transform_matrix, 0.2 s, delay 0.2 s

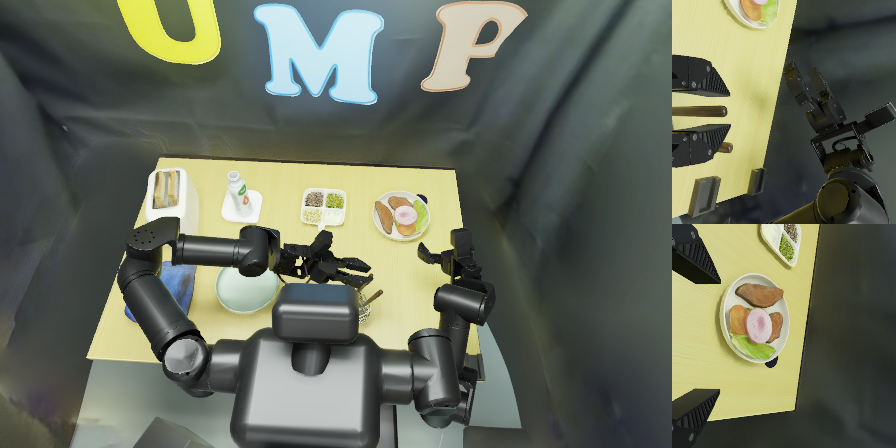R 484 -348 144, 80 20 -57, 25 -97 0, 108. L 333 -125 185, 9 -88 -47, -97 -18 14, 32. Camera -180 -42 1266, 53 1 -85, 4 -100 1
right matrix: 0.550 0.247 0.798 0.484 0.141 -0.969 0.203 -0.348 0.823 0.001 -0.568 0.144; gripper: 0.108
left matrix: 0.203 -0.975 0.091 0.333 -0.449 -0.175 -0.876 -0.125 0.870 0.138 -0.473 0.185; gripper: 0.032

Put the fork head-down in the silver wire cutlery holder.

left matrix: 0.205 -0.975 0.092 0.329 -0.450 -0.177 -0.875 -0.094 0.869 0.138 -0.475 0.225; gripper: 0.048
